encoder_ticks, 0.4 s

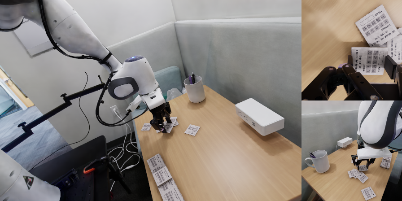R joints 48 42 -20 -128 49 166 35, 462 178 34, 2 -1 -100, 78 63 1, 54. Camera 379 -370 503, 11 87 -49, 87 -32 -37
2597,2526,1819,592,2603,3942,2447,54

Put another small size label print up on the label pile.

2389,2403,1964,432,2505,4061,1929,38
